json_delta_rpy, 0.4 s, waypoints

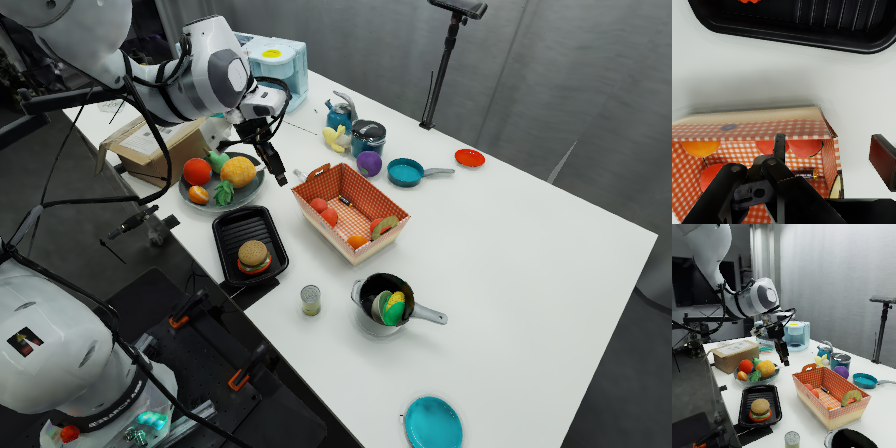R 497 106 161, 11 -24 -96, 38 91 -18, 65. Camera 99 -391 698, 51 41 -75, 62 -78 0

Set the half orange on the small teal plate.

{"arm": {"position": {"x": 47.7, "y": -153.8, "z": -14.9}, "rotation": {"roll": -0.2, "pitch": 9.7, "yaw": -27.6}, "grip": 0.72}}
